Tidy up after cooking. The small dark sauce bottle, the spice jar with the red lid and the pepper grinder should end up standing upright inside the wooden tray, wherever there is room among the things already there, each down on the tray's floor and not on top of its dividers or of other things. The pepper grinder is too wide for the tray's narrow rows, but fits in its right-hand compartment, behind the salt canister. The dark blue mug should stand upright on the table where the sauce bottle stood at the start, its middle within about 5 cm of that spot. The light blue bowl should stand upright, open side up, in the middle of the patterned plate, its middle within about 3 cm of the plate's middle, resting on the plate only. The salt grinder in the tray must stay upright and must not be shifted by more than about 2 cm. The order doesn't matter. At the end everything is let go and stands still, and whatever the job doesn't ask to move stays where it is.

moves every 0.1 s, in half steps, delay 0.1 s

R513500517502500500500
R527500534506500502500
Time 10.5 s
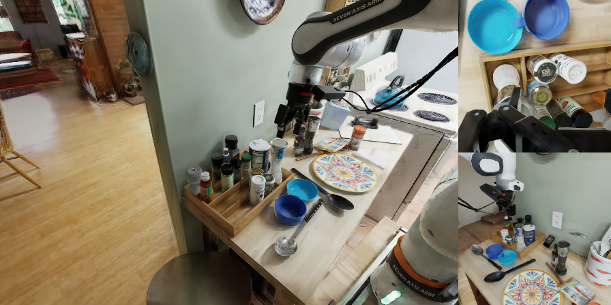C535 R548599402484597482425477438088e617501314

R540498553510498501500
R553498566512498501500
R558498572514498501500
R558498574514496501500
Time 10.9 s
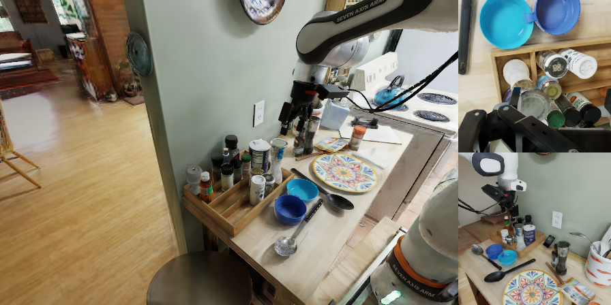C535 R553599408483598486425478437088e618501314

R556498574514496501500
R556498576514496501500
R554496578514496501500
R554494580514496499500
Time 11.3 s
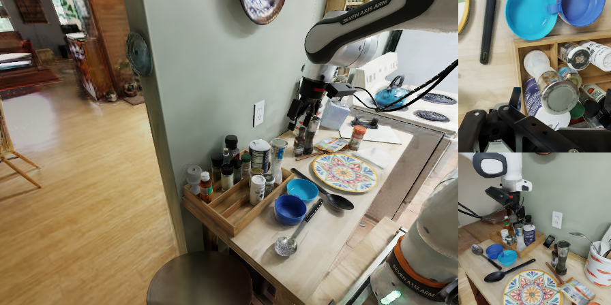C535 R561599417481598492426480436088e618501315

R554494580514496499500
R554494580514496499500
R556496580514496499500
R556496580514496499500
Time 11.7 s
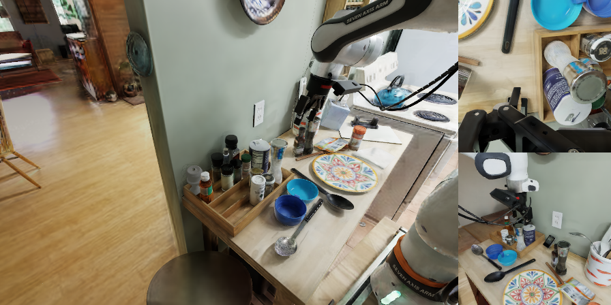C535 R568599426480598498426484434088e618501318

R556496580512496499500
R556496580512496499500
R556494580514496499500
R555494582514496501500
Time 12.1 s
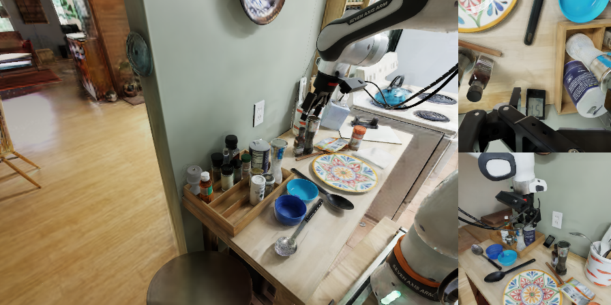C535 R576599436479598504427487433088e617502321

R552494580514496501500
R550496580514496503500
R548496580516496505500
R547498583516496505500
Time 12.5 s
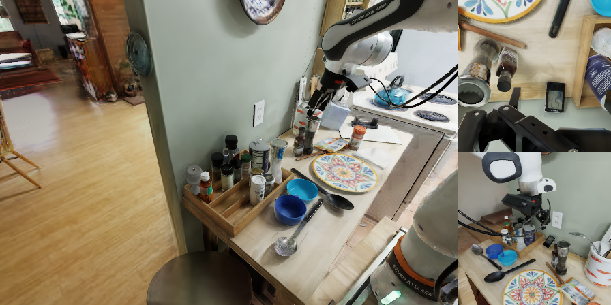C535 R584598446479597511428492431088e616502325

R549498582520496504500
R549498582523496506500
R547500583518496505500
R546502577514496503500
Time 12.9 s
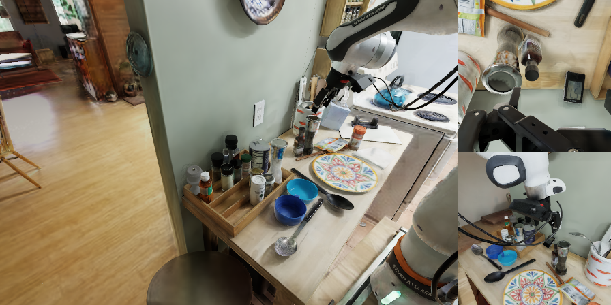C535 R591599456477595520429497430088e615502329

R533500564508498501500
R529502560
R522504556
R522504552
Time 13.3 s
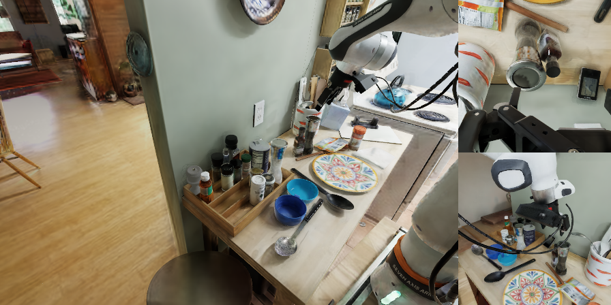C535 R597599463477594523429500430088e613503333

R522504548
R515502539
R511504533
R506504528
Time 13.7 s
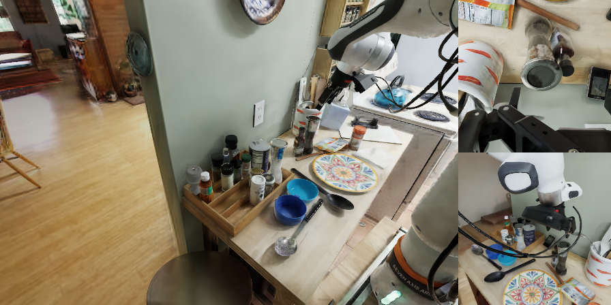C535 R599601467477594524429500430088e611504338

R506506526
R508508525
R508508527
R506504524
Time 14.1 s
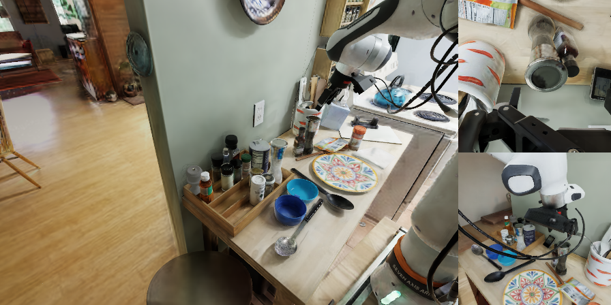C535 R600603469477594524429500430088e609505340

R506500522
R503496518
R503494514
R503494514
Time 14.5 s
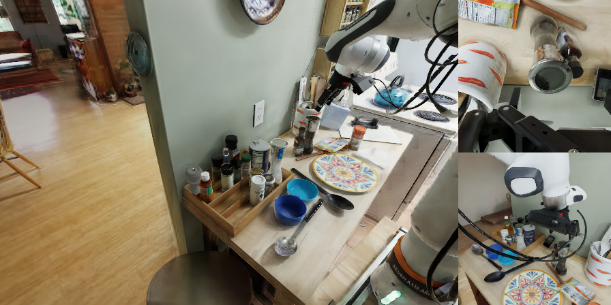C535 R600604470477594524429500430088e609505342

R503494512
R503494510
R502498506
hold
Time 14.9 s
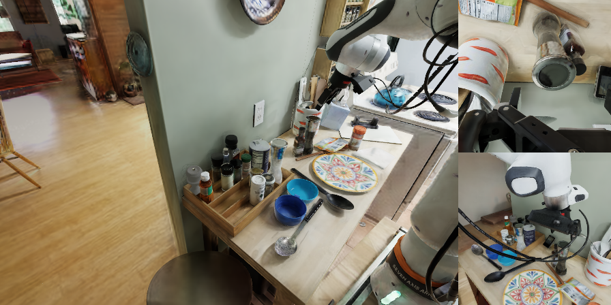C535 R601603472476594525429501430088e608506342

hold
hold
hold
hold
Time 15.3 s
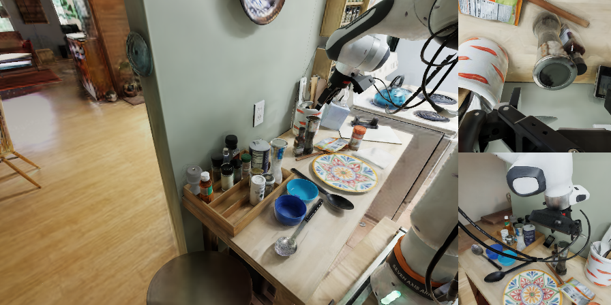C535 R600603472476594524429500429088e608506343

hold
R496516502
R492532507
R489550511
R487564517
R486566521
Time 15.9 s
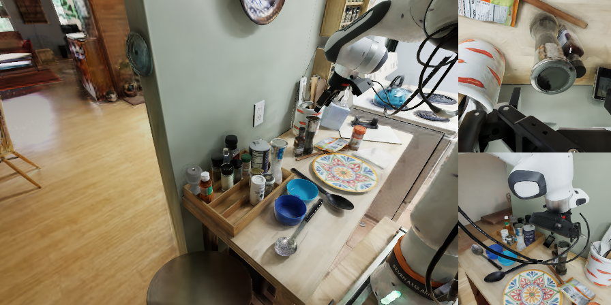C535 R600607472475594522430498429088e607507345

R486562523
R488552523506500498500
R494532521506500498500
R495524518506502498500
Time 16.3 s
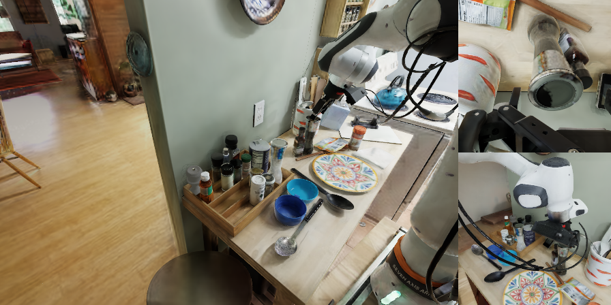C535 R597616474475594521430497429088e604509350

R497518518506502498500
R495518516506502498500
R495518514506502498500
R495518514506502498500
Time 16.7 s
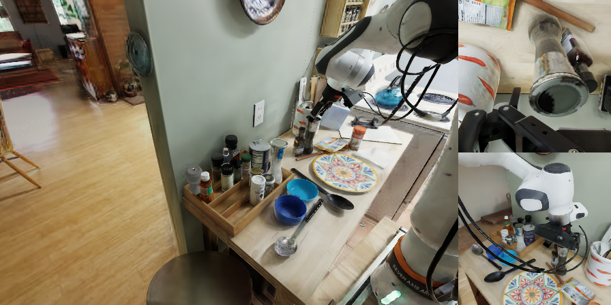C535 R597619475475594522430498429088e603510352

R497518516506502498500
R497518516
R499512514
R499508512
